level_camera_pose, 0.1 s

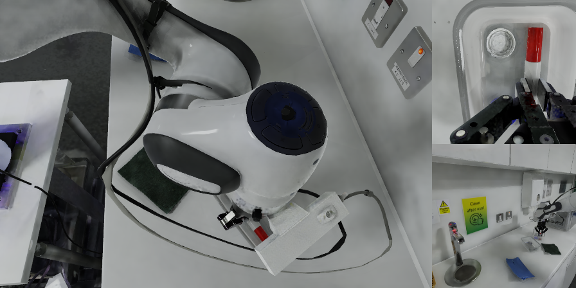R 60 531 123, 1 100 -1, -82 0 -57, 16. Camera 555, 0 89 46, 100 0 0
R515633281501600499418500443016

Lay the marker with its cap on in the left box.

R515631281500600500418500443000
